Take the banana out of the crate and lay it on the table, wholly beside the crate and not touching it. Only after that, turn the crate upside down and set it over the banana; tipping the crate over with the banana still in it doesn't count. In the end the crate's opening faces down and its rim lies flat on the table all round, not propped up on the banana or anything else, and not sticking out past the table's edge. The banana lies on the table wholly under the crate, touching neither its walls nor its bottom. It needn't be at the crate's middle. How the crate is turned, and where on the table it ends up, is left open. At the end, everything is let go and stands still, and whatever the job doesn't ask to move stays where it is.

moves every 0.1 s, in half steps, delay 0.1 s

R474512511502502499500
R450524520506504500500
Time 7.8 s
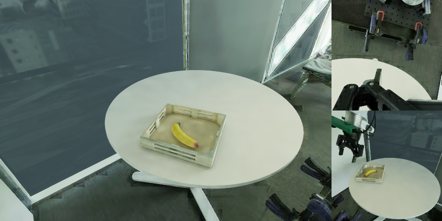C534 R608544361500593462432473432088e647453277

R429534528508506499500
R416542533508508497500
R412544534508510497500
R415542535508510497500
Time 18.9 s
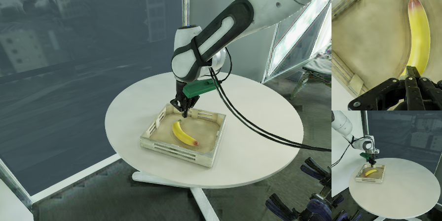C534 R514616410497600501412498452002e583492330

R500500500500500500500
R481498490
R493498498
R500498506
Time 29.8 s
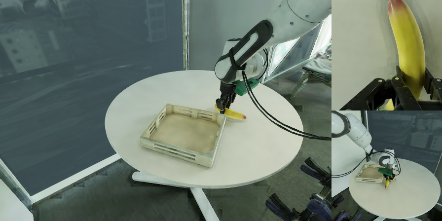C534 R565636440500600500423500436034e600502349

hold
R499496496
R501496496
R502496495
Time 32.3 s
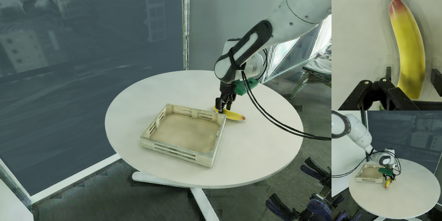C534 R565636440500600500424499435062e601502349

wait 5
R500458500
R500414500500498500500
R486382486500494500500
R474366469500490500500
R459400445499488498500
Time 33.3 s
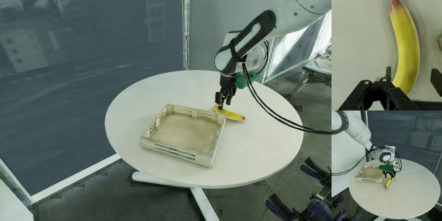C534 R564626441498600500425499434062e601497347

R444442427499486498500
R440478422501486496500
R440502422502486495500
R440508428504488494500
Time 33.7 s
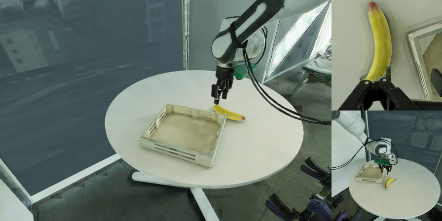C534 R554615431497600498429496429062e601488341

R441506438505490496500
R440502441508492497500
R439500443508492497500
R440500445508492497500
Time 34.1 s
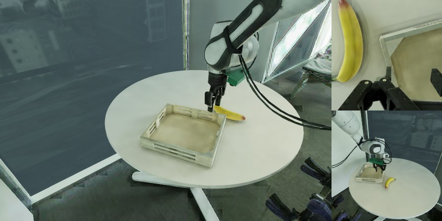C534 R545617420498600496435496424062e597485337

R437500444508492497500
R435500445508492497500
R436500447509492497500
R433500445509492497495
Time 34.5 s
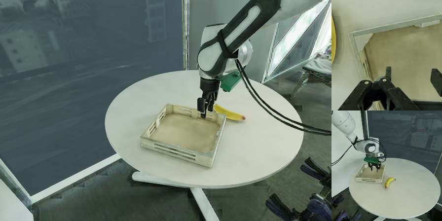C534 R535617409498600496440495420062e594484333

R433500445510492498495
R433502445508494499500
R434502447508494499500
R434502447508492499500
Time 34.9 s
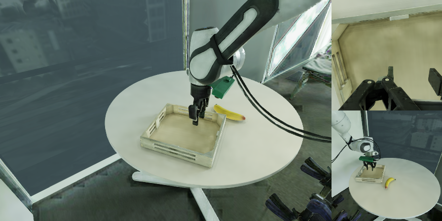C534 R525617399499600496445496416056e590483329

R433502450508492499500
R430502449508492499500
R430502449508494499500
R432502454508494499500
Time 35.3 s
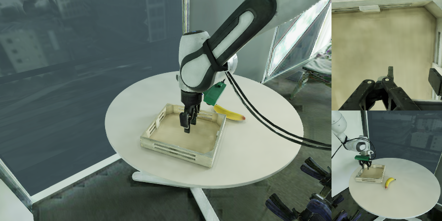C534 R515617389499600496451496413056e587483325

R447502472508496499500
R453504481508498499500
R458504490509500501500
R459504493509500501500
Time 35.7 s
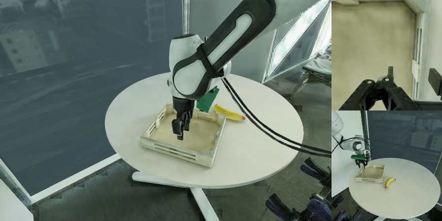C534 R508617380499600496455496411056e585483322

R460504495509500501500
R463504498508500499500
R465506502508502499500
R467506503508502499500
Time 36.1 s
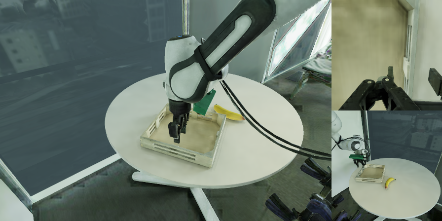C534 R505617377499600496457496410056e584483321

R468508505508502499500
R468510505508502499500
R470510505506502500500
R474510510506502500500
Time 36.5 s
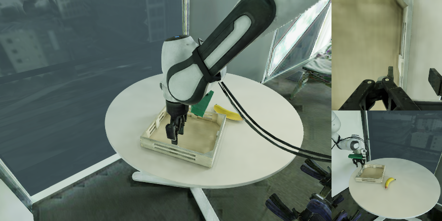C534 R503617375499600497458497409056e583483320

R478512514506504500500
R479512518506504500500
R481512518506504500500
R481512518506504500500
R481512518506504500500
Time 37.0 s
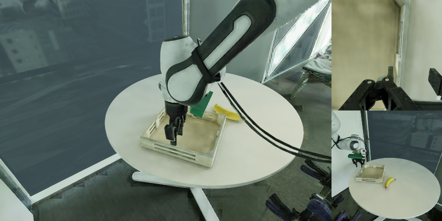C534 R502617374499600497459496409056e583484320

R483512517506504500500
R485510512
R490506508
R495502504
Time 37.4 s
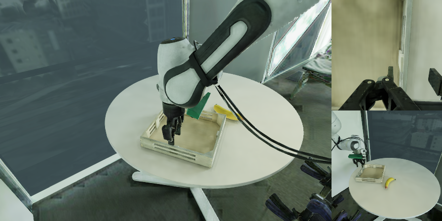C534 R500618376499600499457499410056e581485321

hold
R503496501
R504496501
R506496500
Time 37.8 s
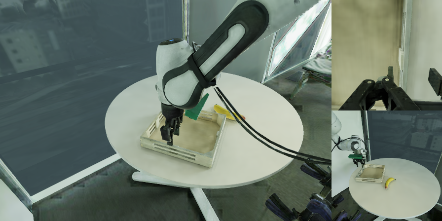C534 R499618376499600499457499410056e581486321

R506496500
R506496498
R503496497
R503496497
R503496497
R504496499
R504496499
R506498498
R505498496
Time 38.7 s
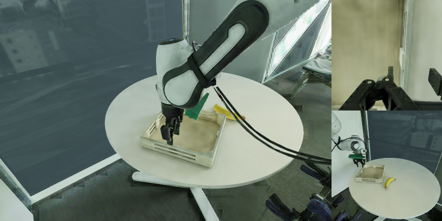C534 R499618377499600500457499410056e581486321

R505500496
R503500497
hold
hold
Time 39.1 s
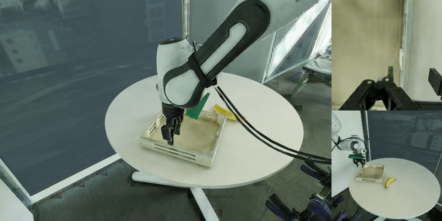C534 R499618376499600500457499410056e581486320

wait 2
R502526499500500500491
R504546501500500500491
R505562502500500500493
R501562504
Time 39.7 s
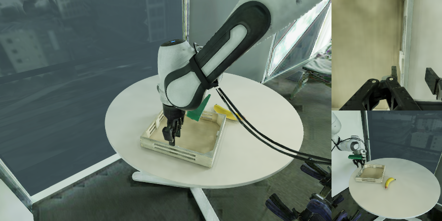C534 R501620375499600500457499410047e581486321

R496560508500498500492
R492552507500498500492
R491544510500498500495
R487538511
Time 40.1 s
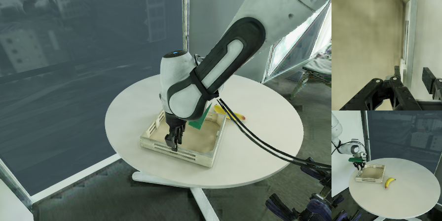C534 R502627375500600499457499410039e579489322

R485536512
R485534512
R484534514
R484536514
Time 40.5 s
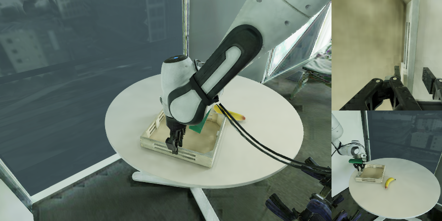C534 R502630375500600499457499410039e578491322

R484530514
R484524514
R483518512
R485516512
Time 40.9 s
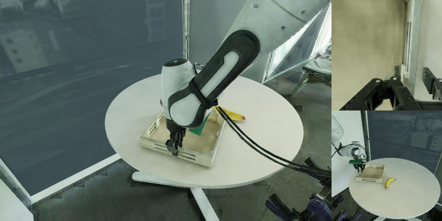C534 R502632375500600499457499410039e577493323

R487514511
R492512507
R496508506
R501502502
